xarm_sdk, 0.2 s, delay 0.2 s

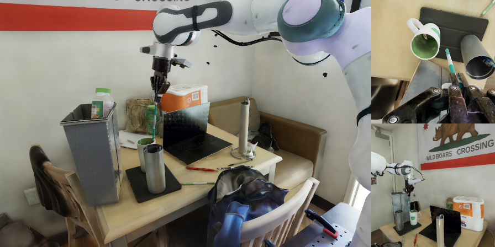R 731 164 372, 7 18 -98, -100 -4 -8, 6. Camera -58 507 586, 80 -48 -36, -52 -85 -3
arm.set_servo_cartesian([731.4, 164.1, 371.7, -175.3, 10.3, -86.9])
arm.set_gripper_position(62)

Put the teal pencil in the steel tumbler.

arm.set_servo_cartesian([676.0, 208.7, 377.2, -175.1, 3.6, -80.6])
arm.set_gripper_position(0)
